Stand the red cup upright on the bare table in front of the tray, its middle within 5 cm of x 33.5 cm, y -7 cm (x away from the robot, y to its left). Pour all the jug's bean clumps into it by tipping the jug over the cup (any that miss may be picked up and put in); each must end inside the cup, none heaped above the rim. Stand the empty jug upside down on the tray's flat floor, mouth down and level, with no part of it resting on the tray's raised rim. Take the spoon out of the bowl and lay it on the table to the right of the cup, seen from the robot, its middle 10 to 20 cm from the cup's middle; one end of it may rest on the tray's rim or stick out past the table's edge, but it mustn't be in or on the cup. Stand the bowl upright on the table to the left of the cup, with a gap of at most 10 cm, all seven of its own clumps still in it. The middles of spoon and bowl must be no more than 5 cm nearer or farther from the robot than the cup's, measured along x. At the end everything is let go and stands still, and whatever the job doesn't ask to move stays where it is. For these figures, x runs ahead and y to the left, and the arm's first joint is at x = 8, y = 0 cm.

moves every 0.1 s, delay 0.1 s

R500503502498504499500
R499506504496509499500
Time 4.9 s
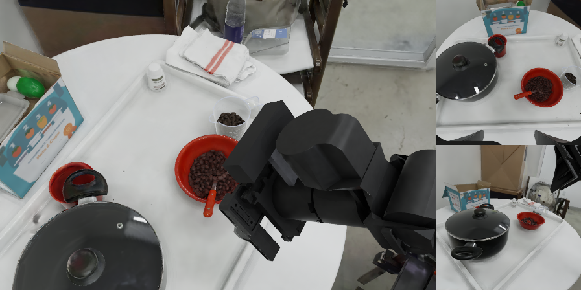C559 R508629298438570535550501587074

R497514508492517497495
R494523512488523494495
R492534514484529491492
R492540514481532489500
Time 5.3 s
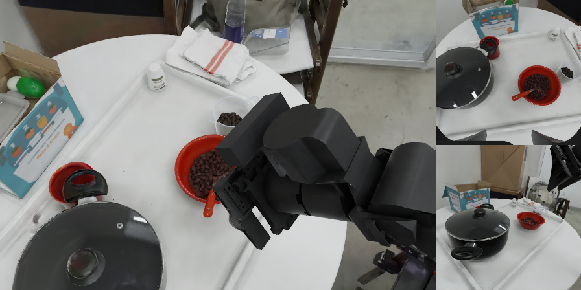C559 R506631301443572539562506578066

R494542513480534489491
R494541512480535489500
R495540511480535488490
R496539512480536488500
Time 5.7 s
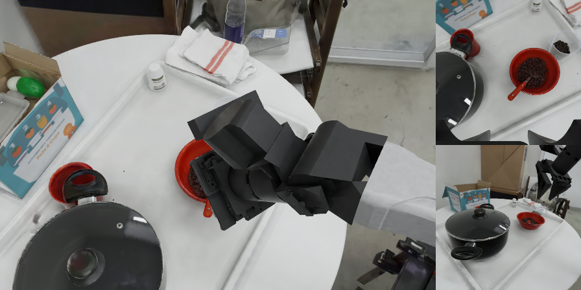C559 R500642306462584539582511555055

R498540513480536487491
R500540512479537487500
R501540511480535487492
R500539510480534487500
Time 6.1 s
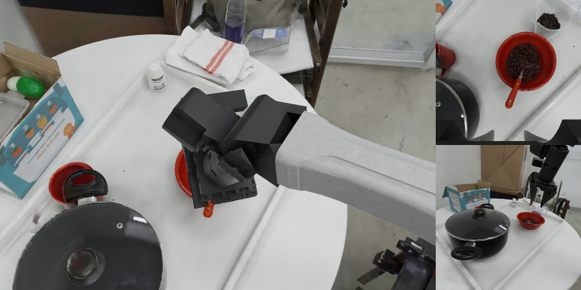C559 R495652312481593533596511524044

R500534508483529488494
R500530506485524490500
R502524502488517492500
R503519500491511494500
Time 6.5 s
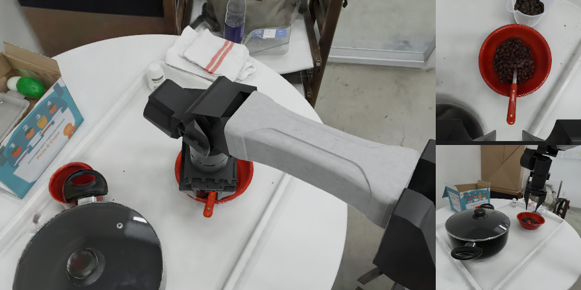C559 R492660318496597524600505497038

R505514498493507495500
R506512496494504496500
R506511496495503496500
R506512496495503496500
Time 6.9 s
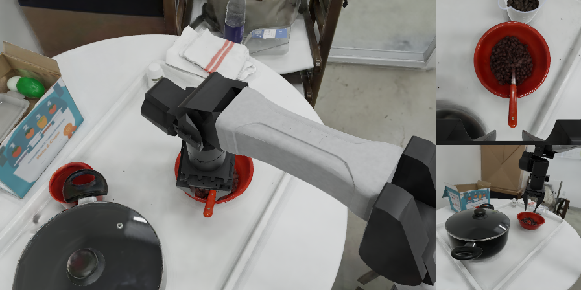C559 R491661319499598521600503491038

R506512497495502496500
R506512497496502496500
R505511498496502497500
R504507498497501498500
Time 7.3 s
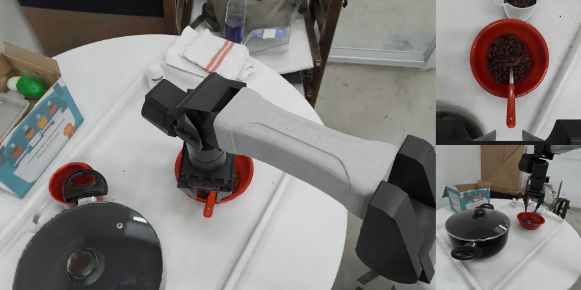C559 R492663318501598519599501490038

R502504498
R501501499
R500501499
hold
